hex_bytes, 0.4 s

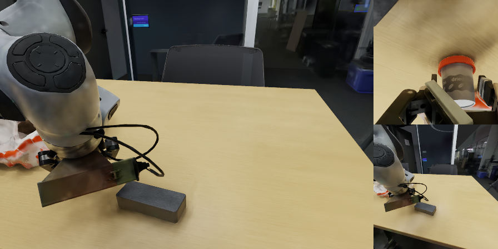R -226 320 445, -25 78 57, -92 0 -40, 58. Camera 352, -1 45 89, 100 2 0

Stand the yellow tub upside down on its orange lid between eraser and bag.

8027FA7FE800800800222
